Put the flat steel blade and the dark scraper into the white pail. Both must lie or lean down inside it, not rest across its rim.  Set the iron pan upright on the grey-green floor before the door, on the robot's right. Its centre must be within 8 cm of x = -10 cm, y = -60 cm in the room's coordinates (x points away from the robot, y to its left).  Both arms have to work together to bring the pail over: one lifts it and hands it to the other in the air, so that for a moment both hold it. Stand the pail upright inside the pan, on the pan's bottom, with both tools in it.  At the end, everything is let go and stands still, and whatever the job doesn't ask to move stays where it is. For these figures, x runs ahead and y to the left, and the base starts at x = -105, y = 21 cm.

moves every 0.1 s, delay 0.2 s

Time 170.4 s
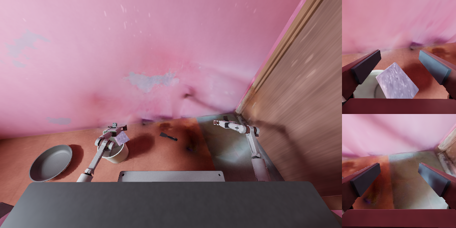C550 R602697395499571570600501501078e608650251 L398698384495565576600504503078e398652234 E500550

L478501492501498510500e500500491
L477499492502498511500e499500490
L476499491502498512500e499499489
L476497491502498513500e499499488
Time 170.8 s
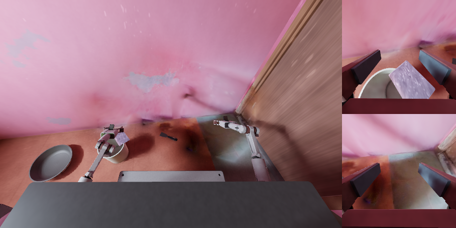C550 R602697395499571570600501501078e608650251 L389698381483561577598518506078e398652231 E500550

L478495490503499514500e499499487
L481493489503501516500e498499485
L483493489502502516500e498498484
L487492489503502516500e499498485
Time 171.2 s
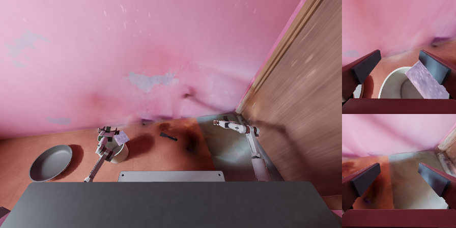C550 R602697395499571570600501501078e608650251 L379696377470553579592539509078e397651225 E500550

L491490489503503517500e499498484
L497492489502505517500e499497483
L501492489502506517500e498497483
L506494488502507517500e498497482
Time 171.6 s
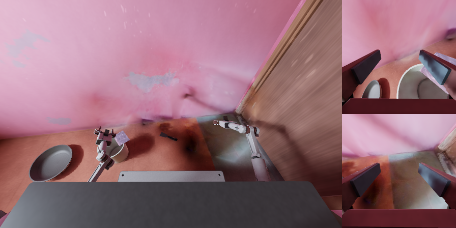C550 R602697395499571570600501501078e608650251 L374691373461538584577563507078e397650218 E500550

L510497488501508516500e499496483
L515498488501509516500e499496483
L518500487500509516500e498496484
L521505486499510515500e498496484
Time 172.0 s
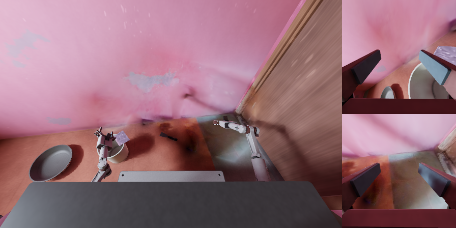C550 R602697395499571570600501501078e608650251 L378688369463527589562579502078e396649211 E500550

L524508486499511514500e499495484
L525511485498511514500e499495485
L526513483498511513500e498495486
L526515482497510512500e499495486
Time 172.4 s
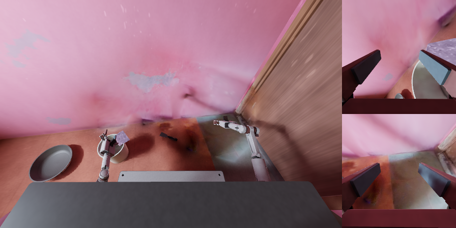C550 R602697395499571570600501501078e608650251 L390691362474520594539592491078e396647204 E500550

L525518482497510511500e499495487
L524518482497510510500e499495488
L521519481496509510500e499495489
L520518482497509509500e499496490
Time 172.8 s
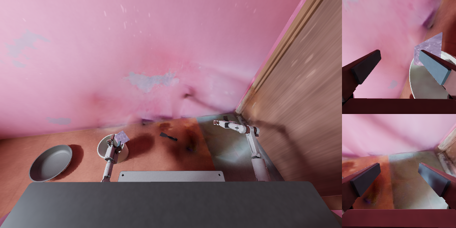C550 R602697395499571570600501501078e608650251 L400697356484520597522596484078e395645199 E500550

L518517483497508507500e499496491
L514516484497506507500e499496492
L512513486498505505500e499497494
L510511489498505504500e500498495
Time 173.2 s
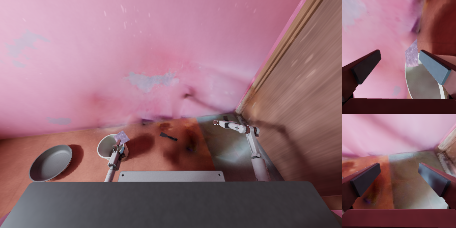C550 R602697395499571570600501501078e608650251 L408704348494524597507597477078e395644195 E500550

L506508492498503503500e500498496
L503504496e500499498
L501502499e500500500
hold
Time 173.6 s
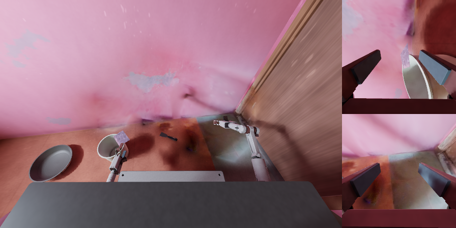C550 R602697395499571570600501501078e608650251 L412708344498526596501597474078e395643193 E500550

hold
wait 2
L500502502e497501503
L500508507502500500500e496505512
L500514514504500500500e497509523
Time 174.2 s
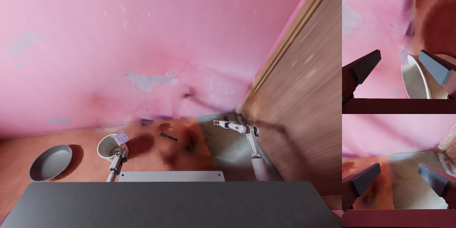C550 R602697395499571570600501501078e608650251 L412709343498527596501596473078e395643194 E500550

L500518520505499500500e498512533
L500518524506500500500e497513541
L500517528508501500500e496512547
L500514528509501501500e497510551
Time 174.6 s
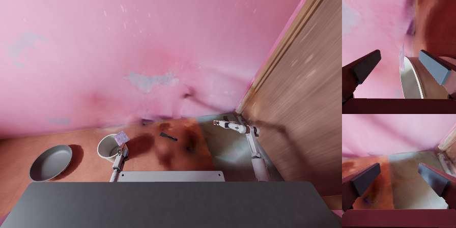C550 R602697395499571570600501501078e608650251 L411716350497520598501598480078e393647204 E500550

L500512525508502501500e497507549
L500505524508503500500e496504546
L498501520507503501500e496502539
L499500515505503501500e497500529
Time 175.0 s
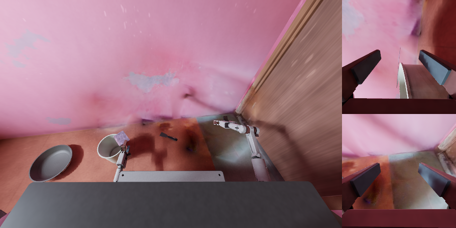C550 R602697395499571570600501501078e608650251 L411721360499507600500600493078e392650223 E500550

L499499509e498500517
L500499504e499500506
hold
hold
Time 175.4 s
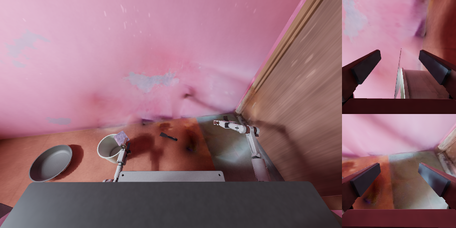C550 R602697395499571570600501501078e608650251 L411721365502501600500600499078e391651235 E500550

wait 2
L500500500500500500460
L499500500500500500460
L500500500500500500460
L500500500500500500460e489498510
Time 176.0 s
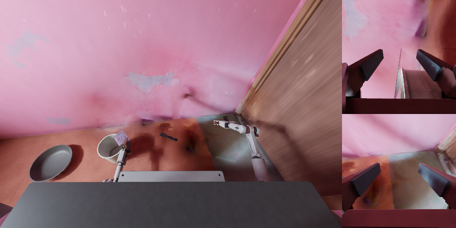C550 R602697395499571570600501501078e608650251 L411721365502501600500600499061e390651235 E500550

L500500500500500500465e488498510
L503501500500501500478
hold
hold
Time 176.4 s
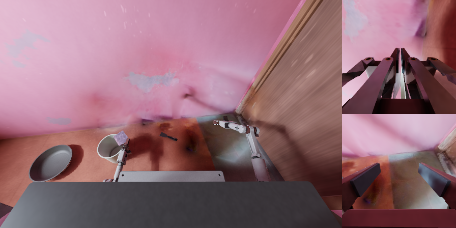C550 R602697395499571570600501501078e608650251 L411721365503501600500600499003e388650237 E500550

hold
hold
L499496501e495499502
L499487504502500501499e488497504
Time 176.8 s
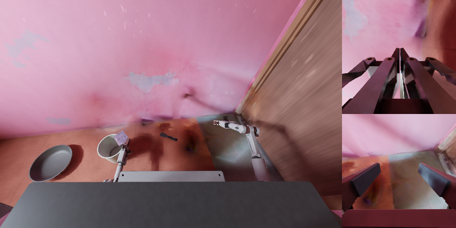C550 R602697395499571570600501501078e608650251 L411721365502501600500600499002e387650237 E500550

L499479507504500501499e481495507
L500475507503501500499e474493508
L501477503e469490507
L502483497e469489507
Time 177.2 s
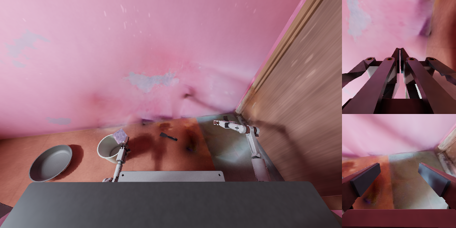C550 R602697395499571570600501501078e608650251 L410715368502498600499600502002e382649239 E500550

L503491493497500500499e472489507
L503498491496500500499e478491505
L501500492497501500499e486494503
L500501496e494497501
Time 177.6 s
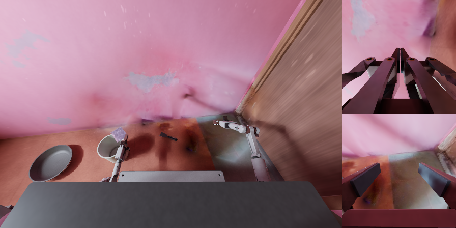C550 R602697395499571570600501501078e608650251 L411708367502499600499600501002e370645241 E500550

hold
hold
hold
hold
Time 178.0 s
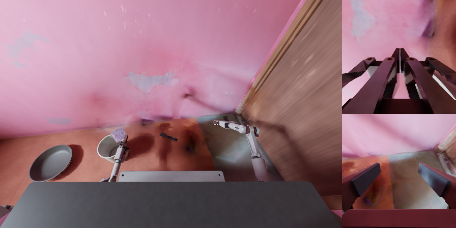C550 R602697395499571570600501501078e608650251 L411707366502501600499600499002e367644242 E500550

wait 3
L497496504501498498499e503501501
L489483514504493494499e508503503
L478466525507486488499e513505506
L465452533510479482499e518506509
L454445534512475477499e523507511
L444445527513471472499e527508512
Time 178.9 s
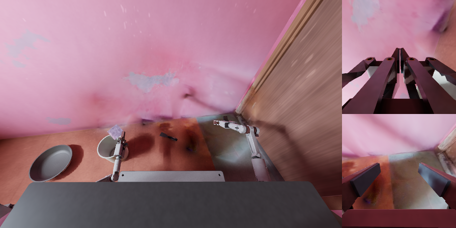C550 R602697395499571570600501501078e608650251 L403698373487494599511599507002e371645244 E500550

L437450516513468469499e531507514
L438462503512467468499e533506516
L442478490512466466499e536505517
L453493480511466464499e537503518
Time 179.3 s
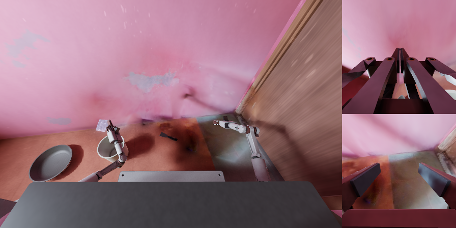C550 R602697395499571570600501501078e608650251 L378676381441493580541583537002e383648249 E500550

L468507473508468464499e537502518
L485515471507471464499e537500517
L501521470505474466499e534498515
L513522473503478469499e531497514
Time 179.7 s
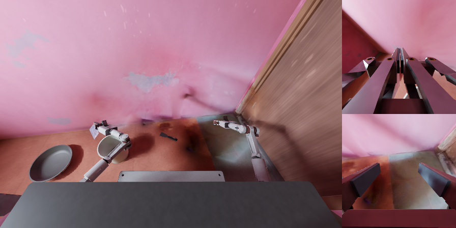C550 R602697395499571570600501501078e608650251 L358677370413531537548546575002e399649257 E500550

L522521479502482472499e527496512
L524516484502486478499e522496510
L521510490501491484499e517497507
L513505495500495491499e510498504
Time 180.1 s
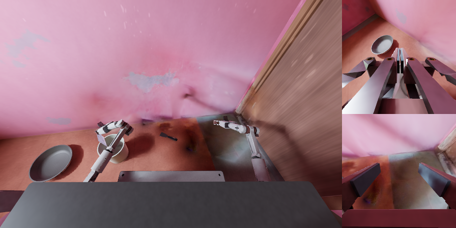C550 R602697395499571570600501501078e608650251 L366686359425564515539525589002e410648262 E500550

L504501499501498497499e503499502
hold
hold
hold
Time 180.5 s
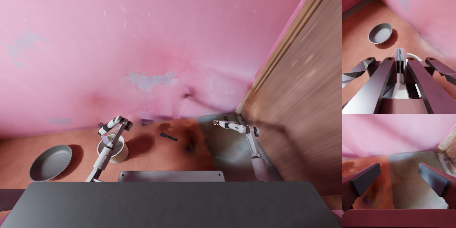C550 R602697395499571570600501501078e608650251 L369687358430570512537521590002e414647264 E500550

hold
L502505502e499500501
L505520508500501500499e497499503
L507538514500502501499e494499505
L507553513e491498507
L505564508500502500499e489498508
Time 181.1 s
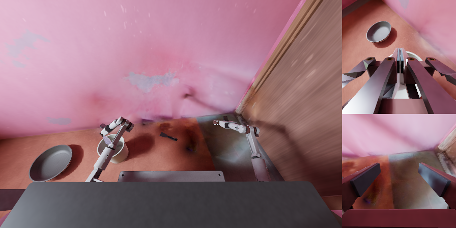C550 R602697395499571570600501501078e608650251 L371693360430570513537521591002e413647265 E500550

L501568501e488498508
L496568491499500500499e489497509
L491558485498498500499e491496509
L489545485e493497509
